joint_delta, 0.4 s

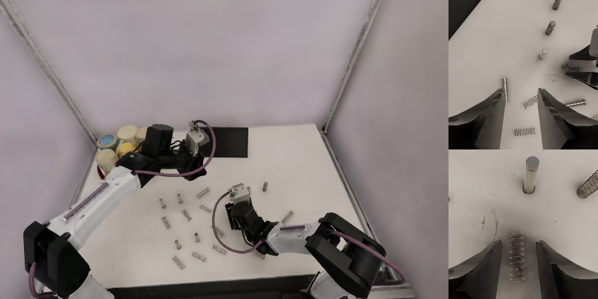R joints 45 90 30 24 23 14, 302 -90 32, 81 25 -53, 31 -95 2, 39. L joints -30 96 88 -27 25 16, 374 24 232, 41 -72 -56, -86 -51 2, 36. Camera -105 -46 859, 66 -1 -75, -5 -100 -3

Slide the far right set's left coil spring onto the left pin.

R500539475577492499499 L500500500500500500501
